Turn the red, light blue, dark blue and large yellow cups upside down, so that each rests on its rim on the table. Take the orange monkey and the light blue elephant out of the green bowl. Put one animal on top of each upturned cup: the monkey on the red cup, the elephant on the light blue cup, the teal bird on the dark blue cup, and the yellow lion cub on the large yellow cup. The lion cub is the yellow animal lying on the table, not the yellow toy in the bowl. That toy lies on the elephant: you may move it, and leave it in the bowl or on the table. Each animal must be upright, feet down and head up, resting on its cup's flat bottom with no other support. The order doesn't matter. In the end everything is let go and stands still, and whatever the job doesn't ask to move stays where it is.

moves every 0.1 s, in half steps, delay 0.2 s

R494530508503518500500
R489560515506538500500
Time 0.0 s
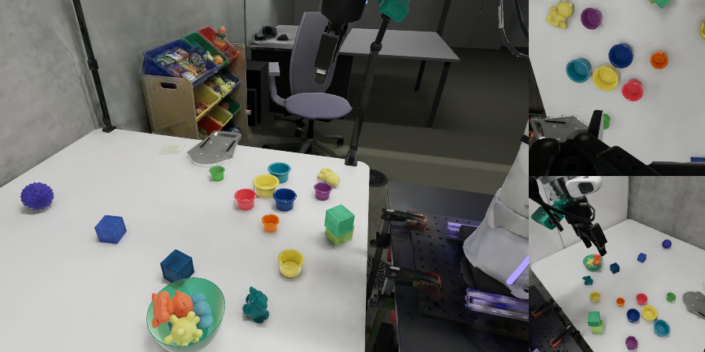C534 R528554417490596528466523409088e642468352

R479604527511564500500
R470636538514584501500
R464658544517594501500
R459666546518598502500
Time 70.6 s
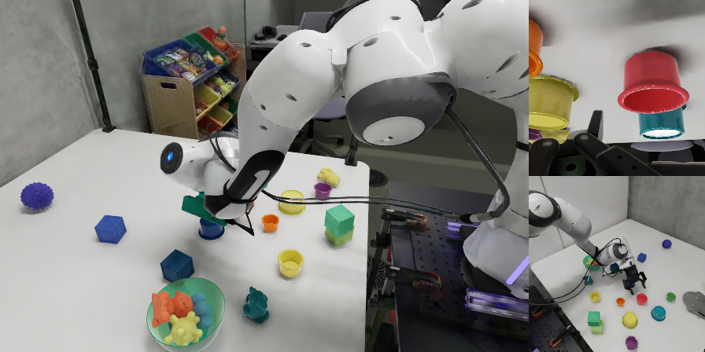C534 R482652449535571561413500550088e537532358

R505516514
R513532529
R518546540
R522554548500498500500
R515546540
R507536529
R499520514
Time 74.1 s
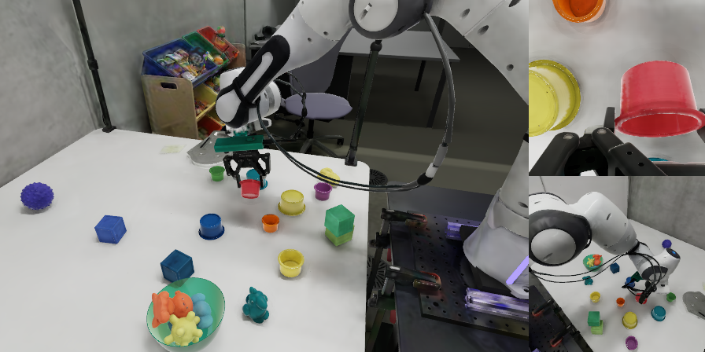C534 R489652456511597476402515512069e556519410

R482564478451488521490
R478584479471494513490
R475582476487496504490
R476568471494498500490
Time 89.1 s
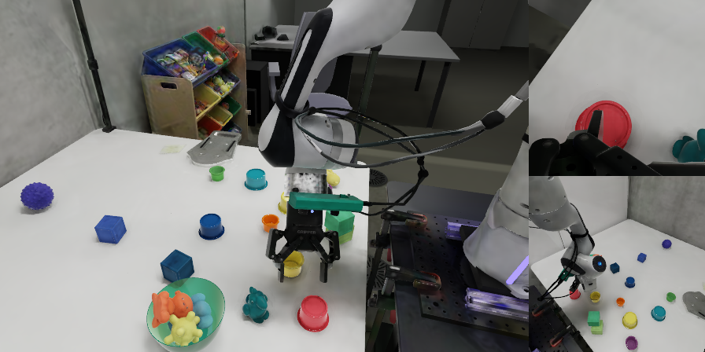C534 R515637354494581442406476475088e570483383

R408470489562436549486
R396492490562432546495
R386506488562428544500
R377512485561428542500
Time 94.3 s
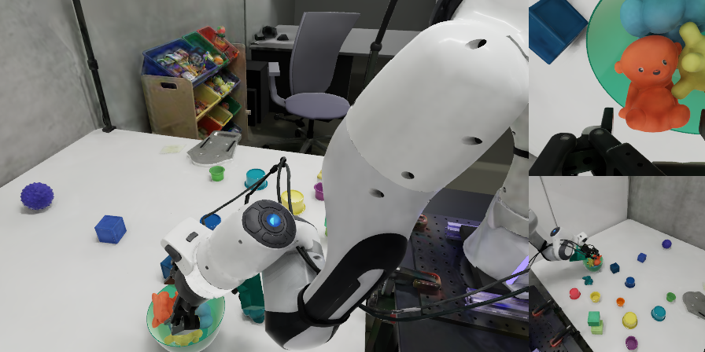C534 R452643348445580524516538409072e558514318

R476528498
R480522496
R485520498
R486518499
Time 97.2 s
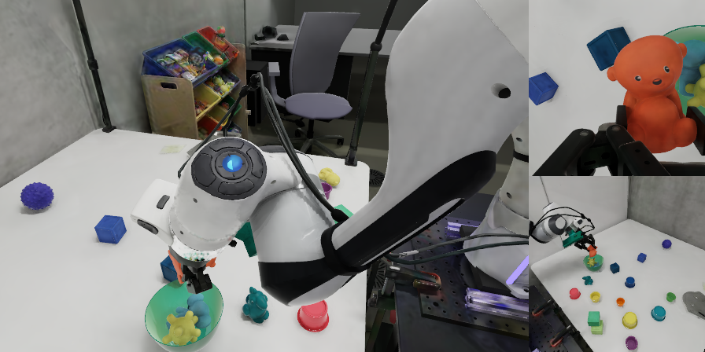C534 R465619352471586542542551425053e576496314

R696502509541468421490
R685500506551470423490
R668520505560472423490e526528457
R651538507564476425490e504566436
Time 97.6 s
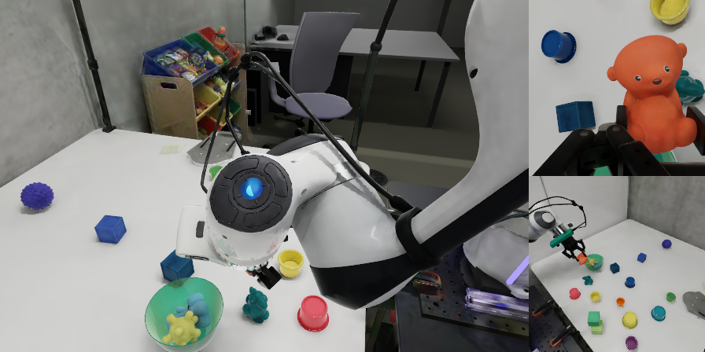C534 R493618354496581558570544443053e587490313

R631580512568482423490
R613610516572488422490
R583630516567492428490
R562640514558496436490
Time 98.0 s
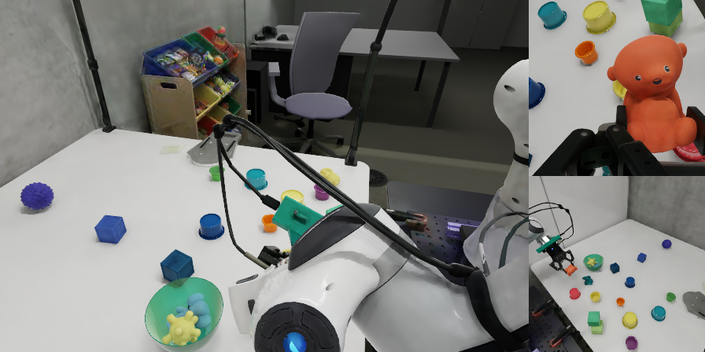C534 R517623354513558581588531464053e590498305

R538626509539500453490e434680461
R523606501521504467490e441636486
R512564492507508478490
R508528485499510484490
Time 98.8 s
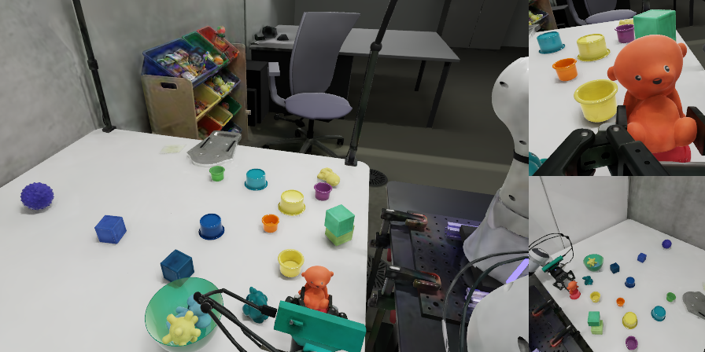C534 R525648358518523596596516478053e581533292

R522500488493510490490
R516500491495508494490
R512498495497504497490
R507496496
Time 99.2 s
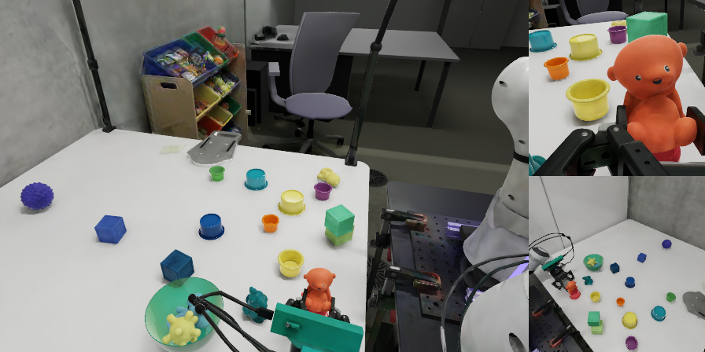C534 R527648356523523595596511474053e579533293

R504498499
hold
hold
hold
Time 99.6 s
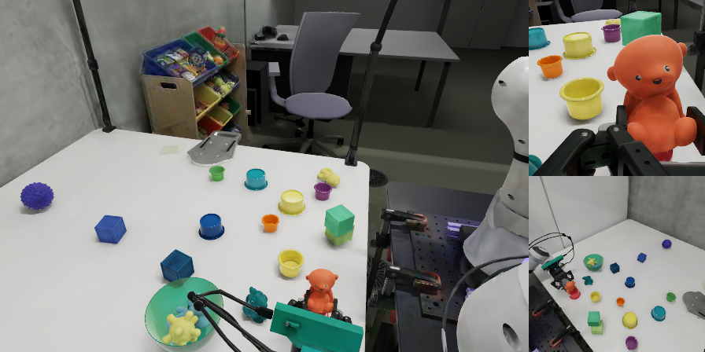C534 R528648355524524594596510473053e578532294

hold
hold
hold
hold
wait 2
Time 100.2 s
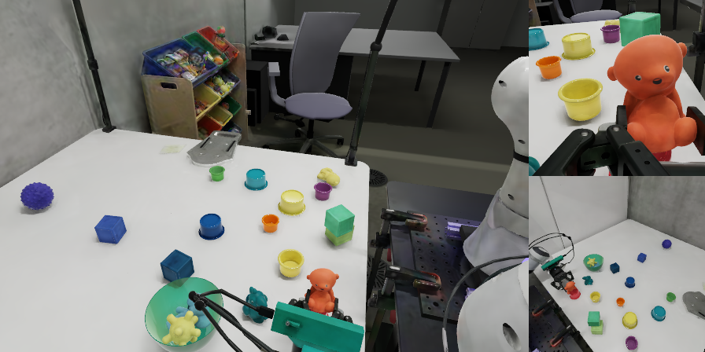C534 R528647356525524594596509472053e578532294

hold
R491510502
R486520505500500506490
R483528505
R480536508
R481538506
R483540505
R487540504
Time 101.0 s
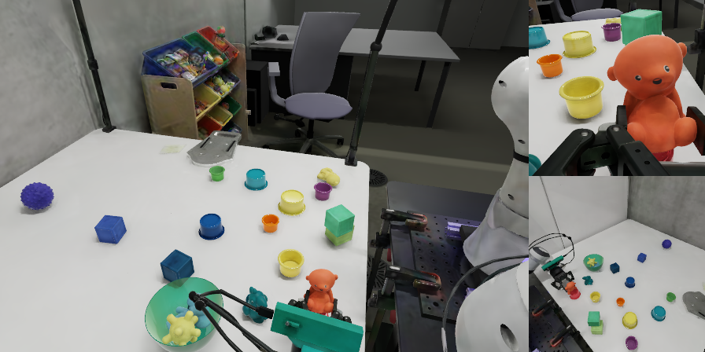C534 R527649356524524594596510473052e578532294

R489540502
R490534501
R490530501
R490526501
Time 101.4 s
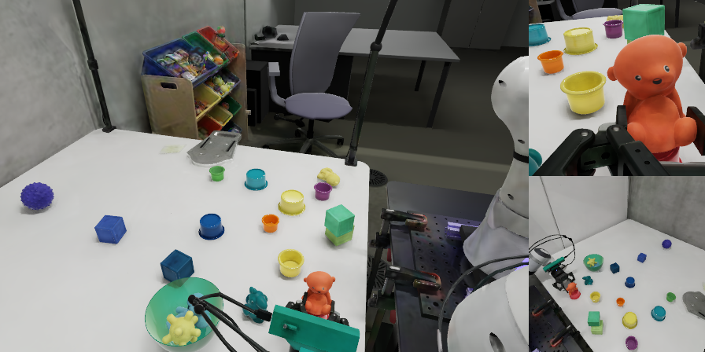C534 R527651357524524594596510473052e577535294

R490522501
R492522500500502503534
R492522500500502503534
R493520501500502503534
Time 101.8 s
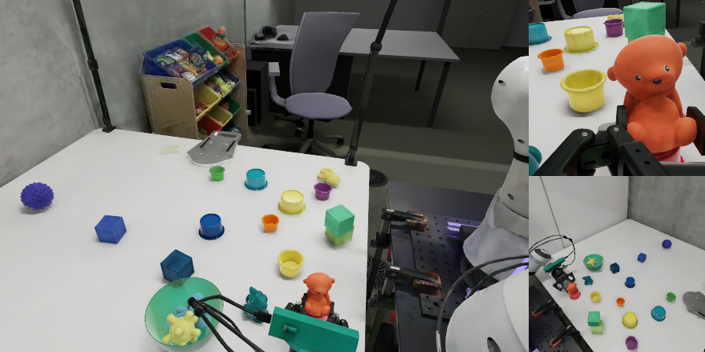C534 R527652357524524594596510473052e577536294

R494514503500500503527
R496508501501500501519
R499502499501500501510
hold
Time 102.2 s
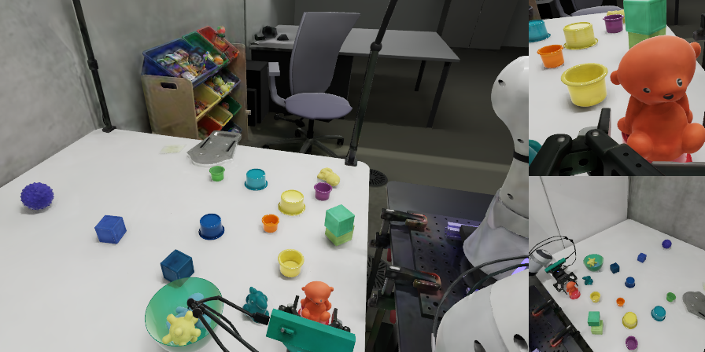C534 R526654357524524594595512472080e576538294

R503496497
R501494499
R503494500
R503494500
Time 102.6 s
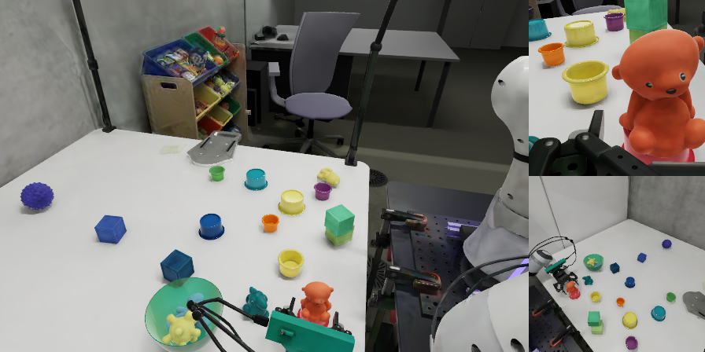C534 R525655357524524594595512473087e576539294

R503494500
R503494500
R503494500
R497482479
R492468456
R482452424
R476442400
R458422405479496498500e504412513
R442408420459492497500e502364531
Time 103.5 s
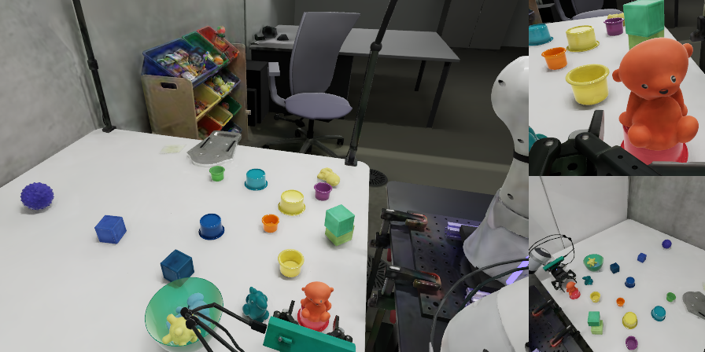C534 R524652351524523594595513472087e577537294

R423394454434486493500
R407384485415482491500
R391402508404476491478
R383426518398470490478
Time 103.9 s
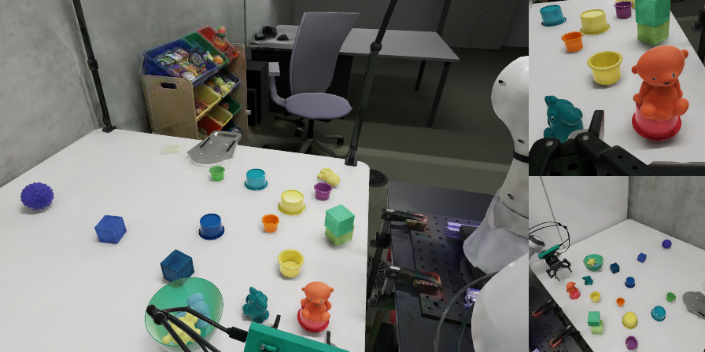C534 R514641338520540590596509475087e577524297

R370458519406464489480
R362480516415456491489e443406642
R354498504431450493500e433456619
R345510494442446493500
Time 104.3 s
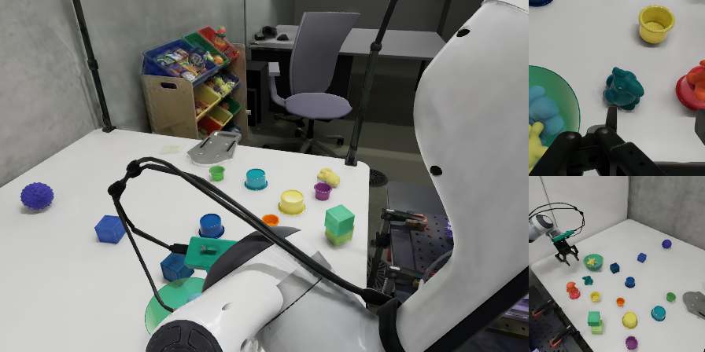C534 R490629341511579560599496487065e571499317

R348526488449442498500
R351542486453442502500
R390558490465454503500
R427572497480468502500
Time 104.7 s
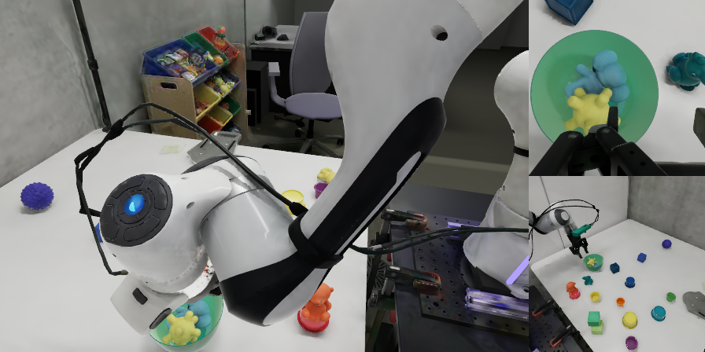C534 R470629342502592539599494509065e562496330

R459562494490478501500
R475546485494484500500
R482528481496486501500
R484514482496488501500
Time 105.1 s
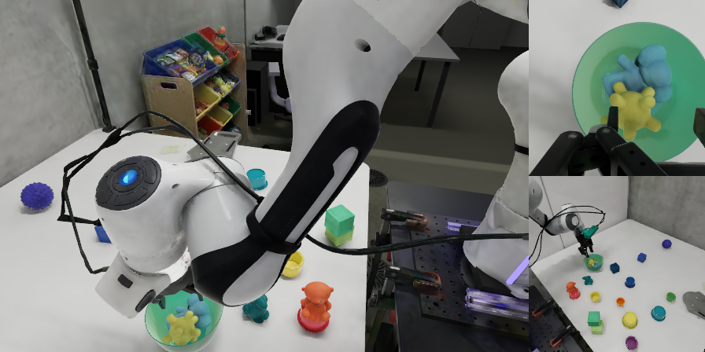C534 R461636344497596529598497521065e555500336

R483510488496488501500
R485510492496490501500
R489510494499492501500
R492510497499494501500
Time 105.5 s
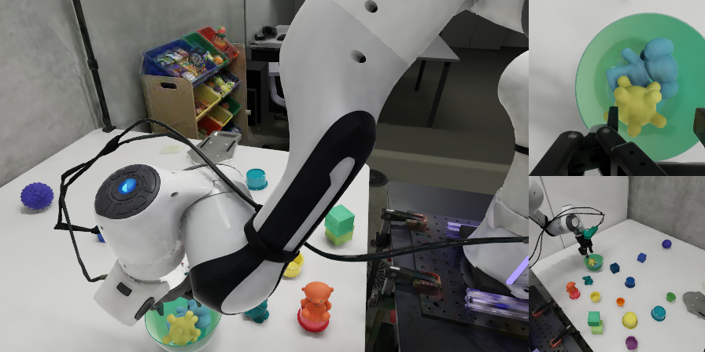C534 R460638342496596528597497523065e555502336

R496508498
R499504499
hold
hold
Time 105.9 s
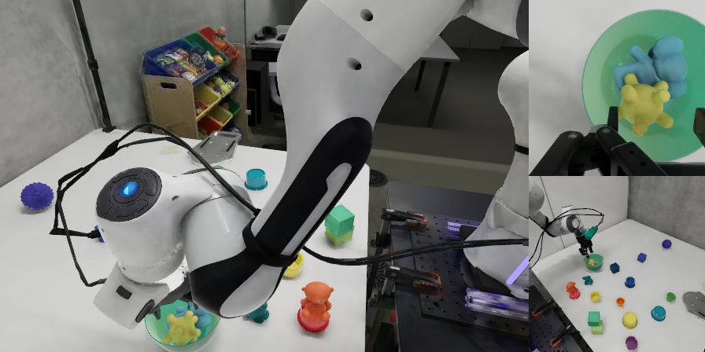C534 R459639342495596527597498526065e554503336

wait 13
R501518504
R500538508
R499558514
R495576518
R492580518501500499500
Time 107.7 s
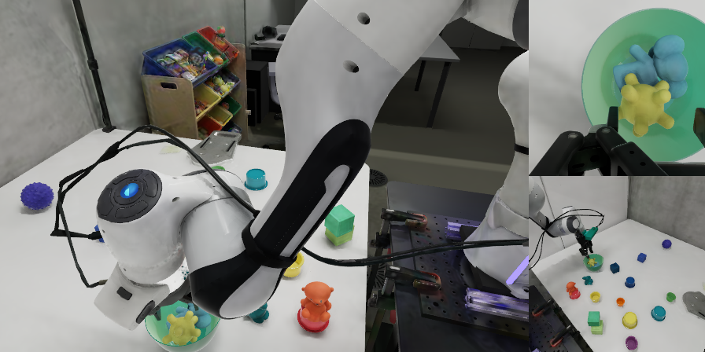C534 R459641342495596527597498526065e553505336

R487574515
R483558511
R480546505
R483532502
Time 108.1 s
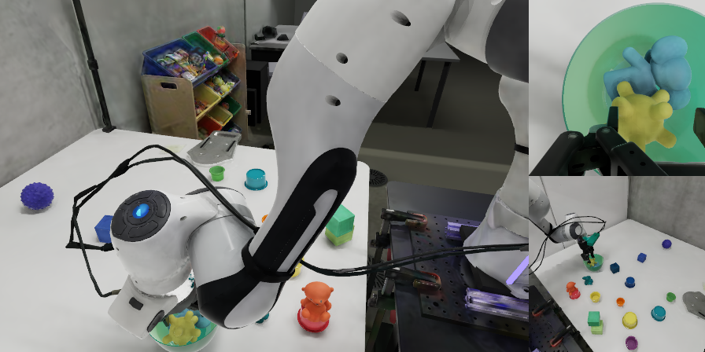C534 R460651345497596527597496525065e550509336

R486524502
R487516501
R487512501
R489510500
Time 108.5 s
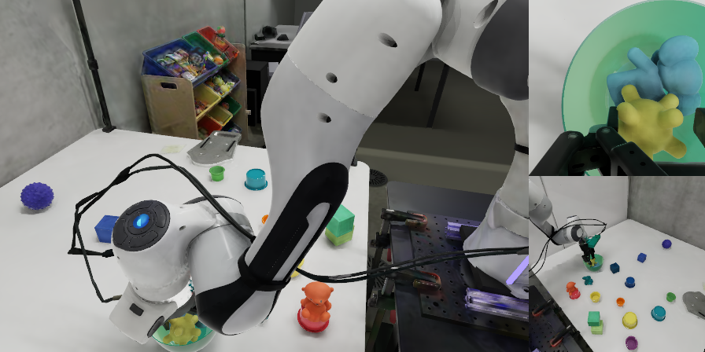C534 R459653345497596527597496525065e549512336

R493508501
R496506501501498501460
R499502501501498501460
R501498501500498500460
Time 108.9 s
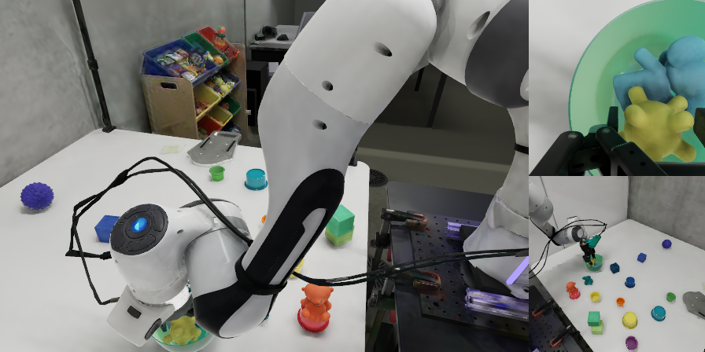C534 R458655345496596527597497526063e548514336

R501496501500500500460
R501496501500500500460
R503496500501500499460
R503496500501500499460
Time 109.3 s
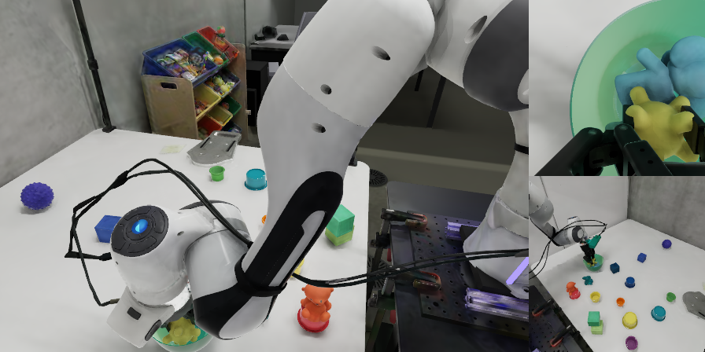C534 R457655345495596527596497526043e548514336

R503496500501500499460
R503496500
R503496500
R504496502
R504496502
R501478510
R499458517
R498428518
R501404516
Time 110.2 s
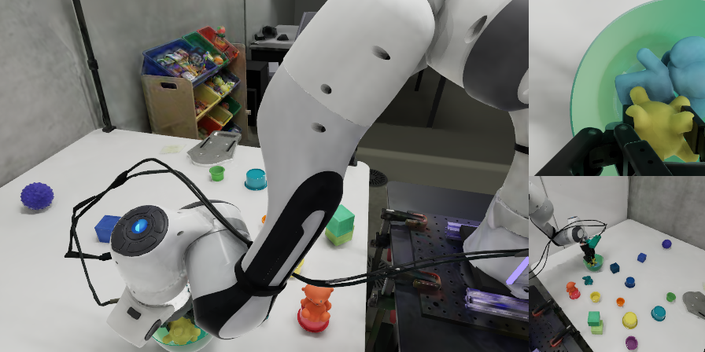C534 R457655345495596527596497526043e548513336

R510376505496502501490
R521358497492504500490
R544346473477508502490e571370557
R558340454463514504490e585362571
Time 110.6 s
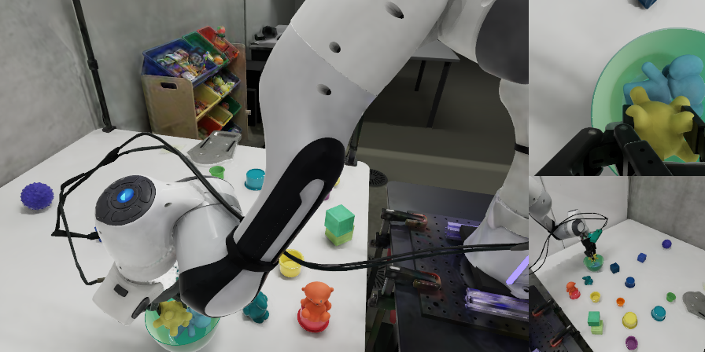C534 R454640347494596526597499526043e552505339

R584376417450520505490
R605412392445526505490
R612468380443526509490
R610510377443528515490
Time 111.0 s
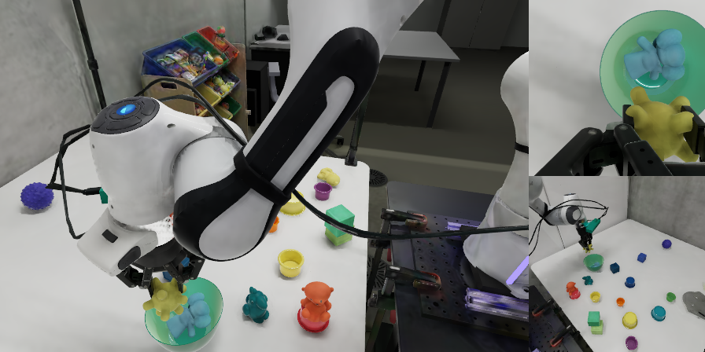C534 R458622338493599510598505518043e559492345

R588574413453522514490
R567620449464518511490
R543650476471514510490
R525670483474512510490
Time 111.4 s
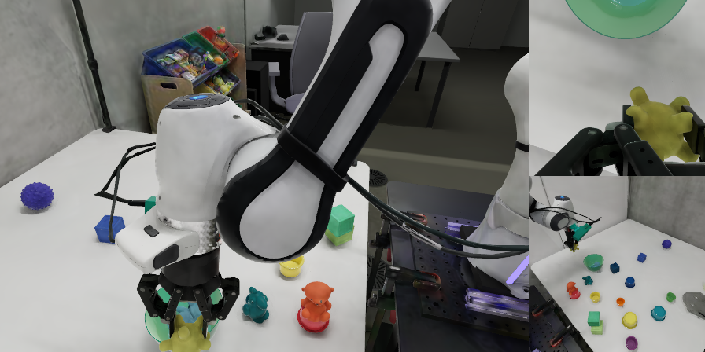C534 R472624319488598482599513503043e564486350

R511658485478510509490
R501642486483508508490
R489612488490506507490
R479588486493504507490
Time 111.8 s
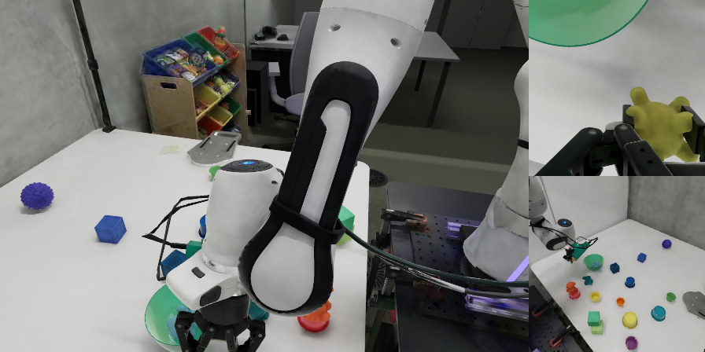C534 R479646316484595472599516497043e553497357

R478562485495504507490e464570525
R479542486495502507490
R483524488497502506490
R485510492496504504490
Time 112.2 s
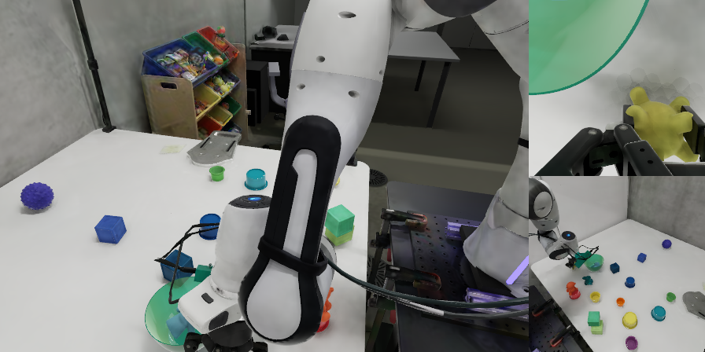C534 R479660316483594469599516495043e545509362

R486502494497506503490
R488504492497506503490
R490504493497506503525
R492504491497506503525
